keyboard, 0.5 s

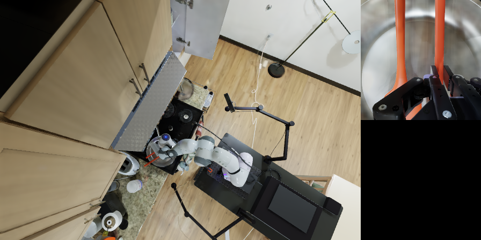R -213 1838 193, -27 94 -20, -56 1 83, 15. Camera 1961, 0 97 26, 100 0 0

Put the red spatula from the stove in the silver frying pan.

> d15 r5 s2 l1 z25
